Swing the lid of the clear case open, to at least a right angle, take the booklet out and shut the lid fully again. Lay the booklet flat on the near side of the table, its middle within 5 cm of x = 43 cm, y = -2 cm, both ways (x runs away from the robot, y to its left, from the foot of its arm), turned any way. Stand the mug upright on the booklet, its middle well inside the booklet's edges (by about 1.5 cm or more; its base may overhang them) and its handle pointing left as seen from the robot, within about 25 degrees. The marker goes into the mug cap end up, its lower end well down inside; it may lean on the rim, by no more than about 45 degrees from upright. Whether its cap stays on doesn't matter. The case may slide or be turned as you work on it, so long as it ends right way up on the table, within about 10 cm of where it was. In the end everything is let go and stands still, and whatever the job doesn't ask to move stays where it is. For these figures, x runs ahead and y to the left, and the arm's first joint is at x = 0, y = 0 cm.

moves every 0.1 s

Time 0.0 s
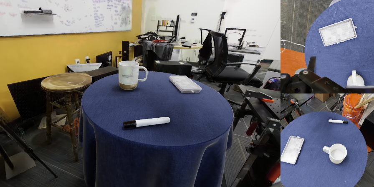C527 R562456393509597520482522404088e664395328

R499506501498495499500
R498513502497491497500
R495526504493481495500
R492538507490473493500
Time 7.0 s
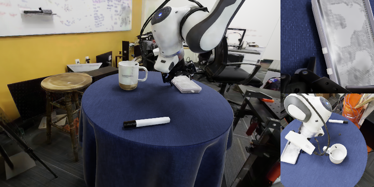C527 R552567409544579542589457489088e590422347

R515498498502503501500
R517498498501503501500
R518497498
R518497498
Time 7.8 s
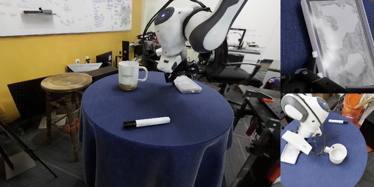C527 R555566410545579542589456488088e591421347

R512490497
R512489497
R511487497
R511487497
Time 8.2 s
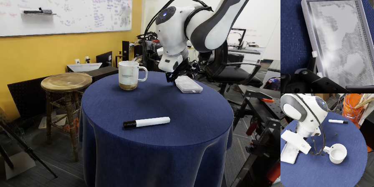C527 R557566410545579542589456488088e592421347

R511486497
R511486497
R511486497
R511486497
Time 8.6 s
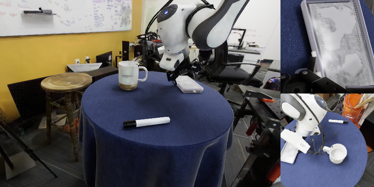C527 R557564410545579542589456488088e593419347

R511486497
R511486497
R511486497
R512486498
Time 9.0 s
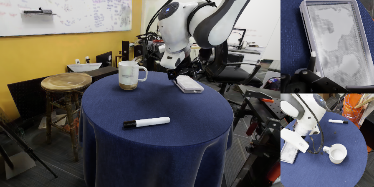C527 R558563410544579542589457488088e594418347

R512485498
R512485497
R512485497
R512485497
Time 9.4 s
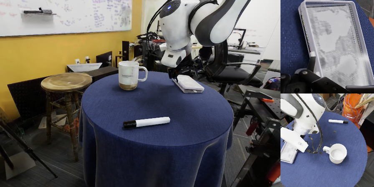C527 R559561410544580542589457488088e595417347

R513485497
R513485497
R511485497
R509485497
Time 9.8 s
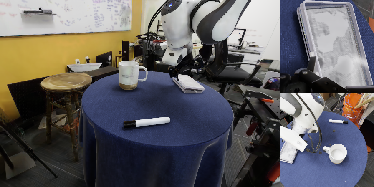C527 R559560410544580542590457488088e597416347

R504485494498500499500
R500485492494500499500
R496487488486499498500
R492490486479499498500
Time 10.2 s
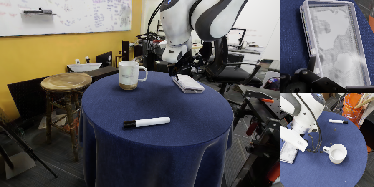C527 R558559409544582537589456493088e598415348

R492495485475499498500
R494500486473498498500
R498505486475498497500
R500510486478498497500
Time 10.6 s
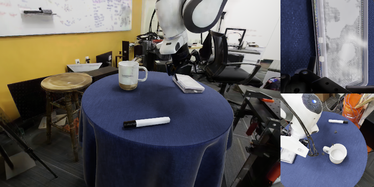C527 R556559407544588518588454507088e599416354

R501513487483499497500
R502514487488500497500
R502511488492501498500
R502507489495501498500
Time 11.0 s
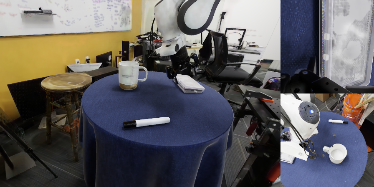C527 R557563406546588510587453513088e598418357

R501503490496502499500
R500500491497502499500
R500499492497502499500
R500499493497502499500
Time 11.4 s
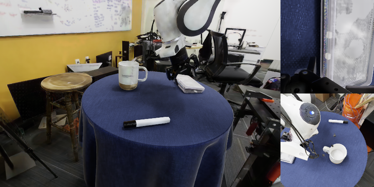C527 R556563405546588510587453514088e598419358

R501499493497502499500
R501499494
R501499496
R500499498
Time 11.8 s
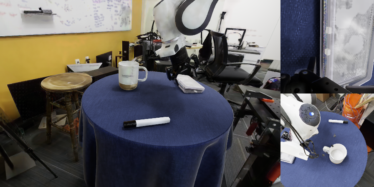C527 R557563404547588507587453513088e598419358

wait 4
R501500502501501500500
R502500503501503500500
R504500507
R505500511
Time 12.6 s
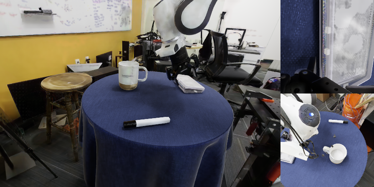C527 R557563404547588506587452513088e598419358

R507500514
R508501515
R509501515
R509501515
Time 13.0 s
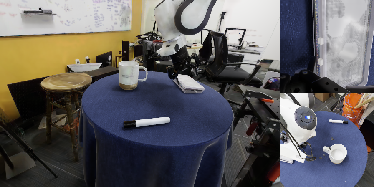C527 R559563407548588506587452511088e598419359

R509500513
R509499512
R509496510
R508493509
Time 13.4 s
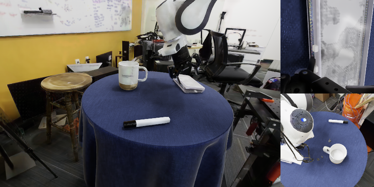C527 R561563409548588505587452511088e598419360

R509488507
R510482506
R515473506
R520466505
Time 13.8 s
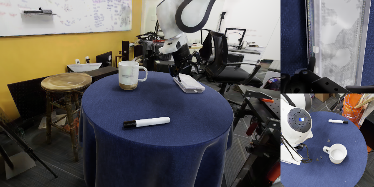C527 R561560410548588505587452510088e600417359

R529461505
R536458504
R544462504501498505500
R550468504501498510500
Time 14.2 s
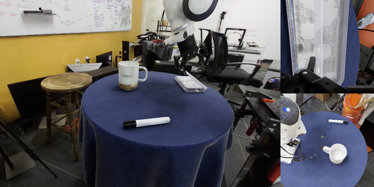C527 R568551412546589503588454510088e608411358

R553477504500498517500
R555485503500498522500
R554491500500498525500
R552495496500499526500
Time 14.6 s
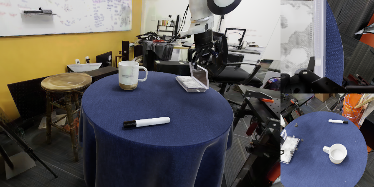C527 R579548416532595502594468512088e621403356

R542498492499499524500
R534500491500499521500
R526501491500499518500
R522503492500499516500
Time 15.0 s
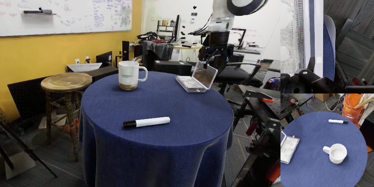C527 R591550416511599499599490512088e632399355

R511493493501500512500
R502482494502500508500
R481472493502500505500
R463466491502499504500
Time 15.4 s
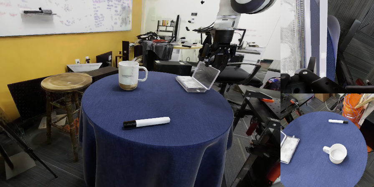C527 R590547416504600499599496513088e635398353

R445473488501500503500
R432483488
R434492490
R441500493500502501500
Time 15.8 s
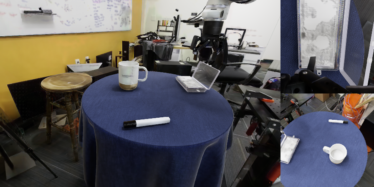C527 R572541413500600500599500515088e633398350

R457505497
R469506500500503500500
R483505501500503499500
R491503501500504499500
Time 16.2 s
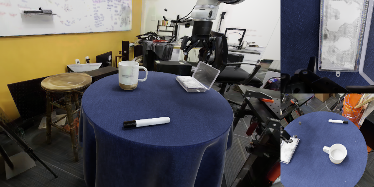C527 R563542412500600500599500515088e628399352

R496502500500503500500
R498501499500503500500
R499500498
hold
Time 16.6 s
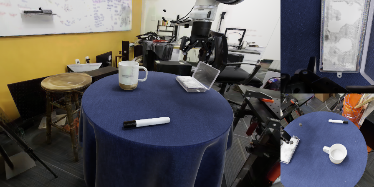C527 R562542412500600500599500514088e627400353

hold
hold
hold
hold
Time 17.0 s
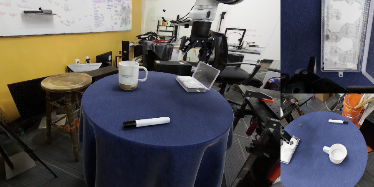C527 R562542412500600500599500513088e627400353

hold
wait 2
R501508501
R501516502500501500500
R500529504500502500500
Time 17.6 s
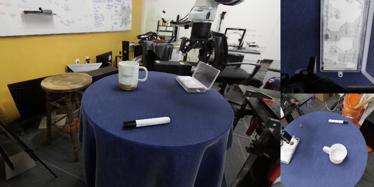C527 R562544412501600499599499512088e625400353

R499540507
R499545507501502501500
R500545507
R499534507
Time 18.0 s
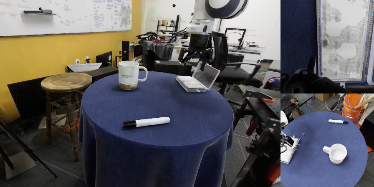C527 R563555411502600499600498509088e619404358

R499528508
R499522508
R500517508
R499516507
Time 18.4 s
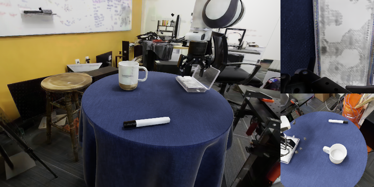C527 R563561412502600499600498508088e615407361

R499514507
R498514507
R498512507
R498512507501498502500
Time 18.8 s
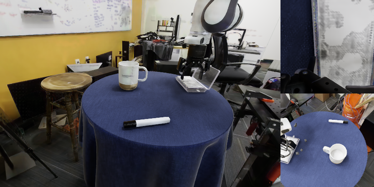C527 R563565412502600499600498508088e613409362

R499511507501498502500
R499512506501498502500
R499510506501498502500
R498507506501497502500
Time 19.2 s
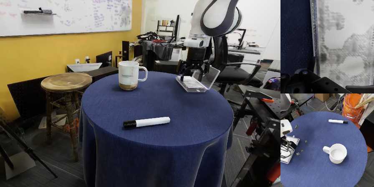C527 R563567412502600500600498508088e611411364

R498505506501497502500
R498503506501498502500
R499502506501498502500
R499502506500498502500
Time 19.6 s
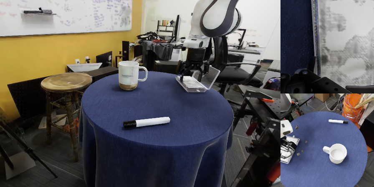C527 R563568412502600500600498508088e611411364

R500502505
R500502504
R500501502
hold
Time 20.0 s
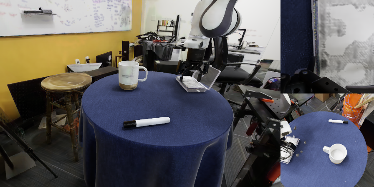C527 R563568414501600500600499509088e611412365

hold
hold
hold
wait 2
R500499500500500500460
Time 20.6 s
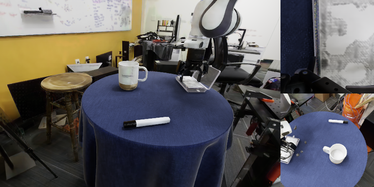C527 R563569413500600500600500510088e611412365

R500499500500500500460
R500499500500500500460
R500499500500500500460
R501500499500500500460
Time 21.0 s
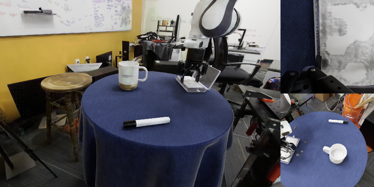C527 R563568413500600500600500510074e611412365

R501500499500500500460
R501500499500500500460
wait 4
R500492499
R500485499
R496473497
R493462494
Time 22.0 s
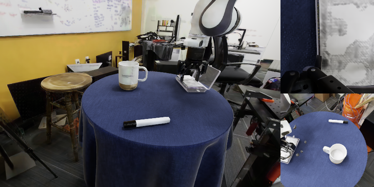C527 R562566414500600500600500510074e612411364

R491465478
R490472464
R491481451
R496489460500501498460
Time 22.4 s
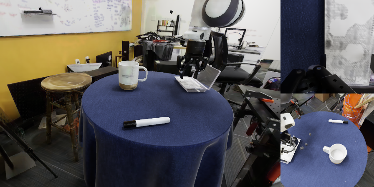C527 R558560407498600499599502511064e615407359

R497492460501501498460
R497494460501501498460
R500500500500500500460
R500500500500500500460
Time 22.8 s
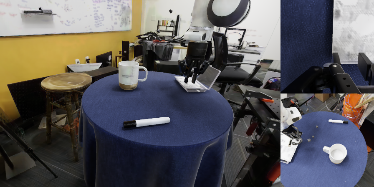C527 R557560397500600498599501511027e615406356

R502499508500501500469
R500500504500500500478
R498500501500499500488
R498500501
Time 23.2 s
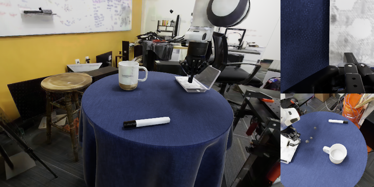C527 R557560398499600497599501511000e615406357

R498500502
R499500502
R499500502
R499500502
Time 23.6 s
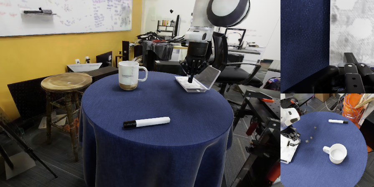C527 R557560398499600497599501511000e615406357

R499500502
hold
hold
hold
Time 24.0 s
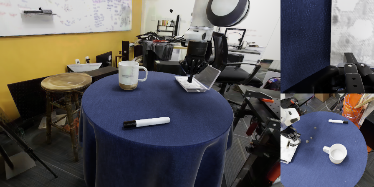C527 R557560398499600498599501511000e615406357

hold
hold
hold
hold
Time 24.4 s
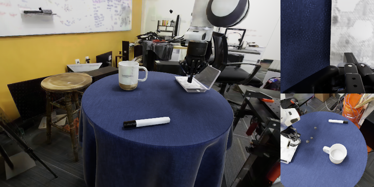C527 R557560398499600498599501512000e615406357

hold
R501500506501501500540
R502501513501501499540
R504501521501502499540
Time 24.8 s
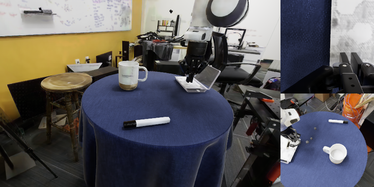C527 R557560400499600498599501512016e615406358

R506502526501502499540
R507504528501502499540
R507504528501501499540
R505504520501500499540
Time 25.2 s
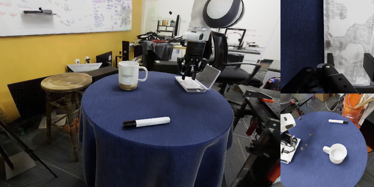C527 R558561408499600500600501509050e615408360

R503507515500500499540
R502510511500499499533
R502509508500499499525
R501510506500499499516
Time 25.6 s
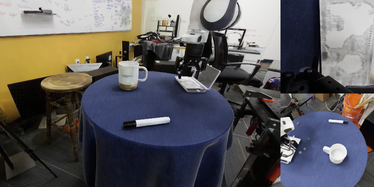C527 R559563411500600500600500509084e613409363

R501510505500499499507
R501510504
R501508504
R500508504
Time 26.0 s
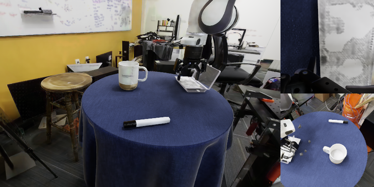C527 R559566411501600499600499509088e611411364

R500508504
R499509503
R499507503
R499504503
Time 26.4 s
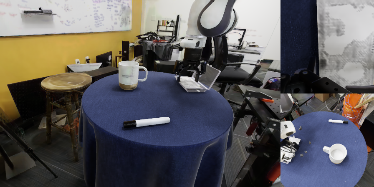C527 R559568411502600499600498509088e610412365

R499502503
R499500503
R499500503
R499500502
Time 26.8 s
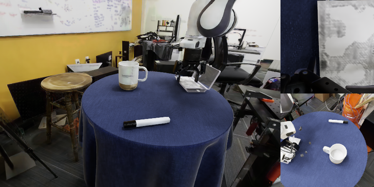C527 R559568412502600499600499509088e610412365

hold
hold
hold
hold
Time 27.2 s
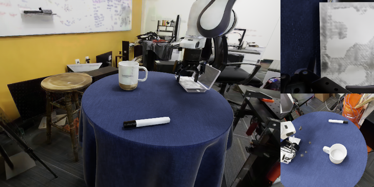C527 R559568412501600500600499510088e610413365

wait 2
R501500500
R501501499
R501501499500500500460
R501501499500500500460
R500501499500500500460
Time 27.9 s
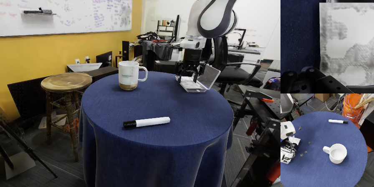C527 R559569412501600500600499510076e610413365

R500500499500500500460
R500499498500500500460
R499499498500500500460
R499499498500500500460
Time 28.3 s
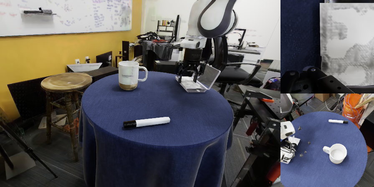C527 R560568413501600500600499510074e610412365

R499499498
R499499498
R499499498
R499499498
R499499498
R499499498
R499499498
R499499498
R499499498
R500499499
R500499499
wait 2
R500491500
R499483500
